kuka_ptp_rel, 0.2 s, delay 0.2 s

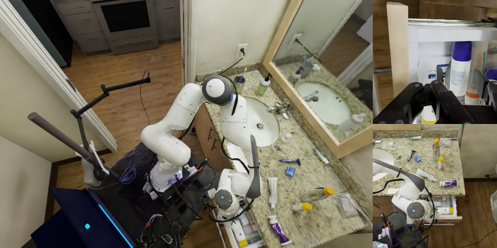R joints 7 55 -78 -154 107 124 -36, 417 63 -33, 24 23 -94, 46 83 32, 45. Camera 296 -186 996, -35 39 -85, 74 67 0

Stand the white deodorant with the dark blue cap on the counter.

PTP_REL {A1 -0.18, A2 -0.27, A3 0.15, A4 0.08, A5 -0.02, A6 0.27, A7 -0.15}
GRIP(45.3)
